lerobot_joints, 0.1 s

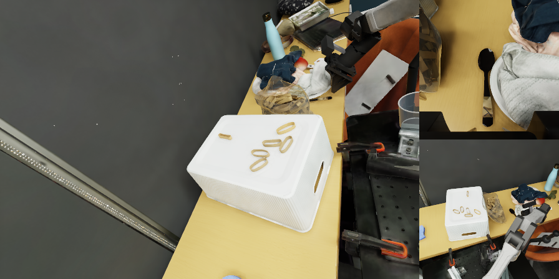R joints -49 145 119 -39 -44 -54, 427 -360 44, 72 22 -66, 27 -96 -3, 34. Camera 218 352 582, 69 -43 -58, -72 -51 -48
{"j1.pos": -49.5, "j2.pos": 144.6, "j3.pos": 118.8, "j4.pos": -39.4, "j5.pos": -43.7, "j6.pos": -54.4, "grip.pos": 46}

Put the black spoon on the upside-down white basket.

{"j1.pos": -47.9, "j2.pos": 147.0, "j3.pos": 119.5, "j4.pos": -36.5, "j5.pos": -43.6, "j6.pos": -53.6, "grip.pos": 46}
